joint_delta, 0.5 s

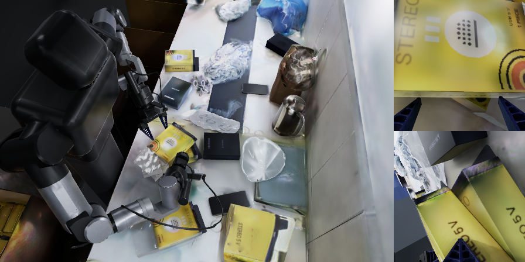R joints -36 -30 47 -80 -101 50 -65, 306 79 94, -1 87 -50, -24 -48 -84, 0. L joints 31 66 -33 -139 1 22 45, 180 157 94, 53 -49 -69, -46 -85 26, 88. Camera 491 -474 1159, -11 54 -84, 98 21 0

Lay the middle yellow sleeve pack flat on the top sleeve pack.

R496483501460507501537500 L518518522465502511491501
